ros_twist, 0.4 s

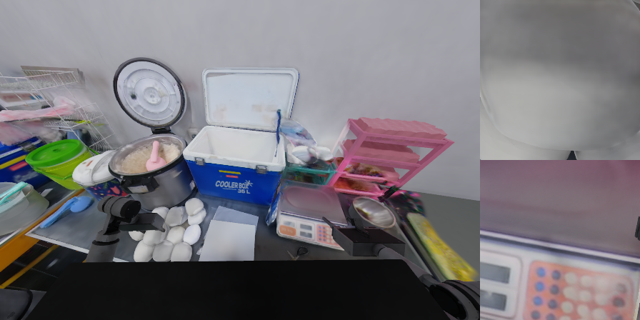R 407 -409 193, 81 -2 -59, -3 -100 0, 92. L 417 409 67, 13 1 -99, 3 -100 0, 86. Base. Camera 139 -2 746, 77 -1 -64, -1 -100 0

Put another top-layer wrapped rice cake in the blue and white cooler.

right_twist: {linear: {x: 0.000, y: 0.000, z: 0.000}, angular: {x: 0.00, y: 0.00, z: 0.00}}
right_gripper: {position: 0.092}
left_twist: {linear: {x: 0.034, y: -0.071, z: 0.182}, angular: {x: -0.02, y: -0.11, z: -0.11}}
left_gripper: {position: 0.075}
cmd_vel: {linear: {x: 0.000, y: 0.000}, angular: {z: 0.000}}
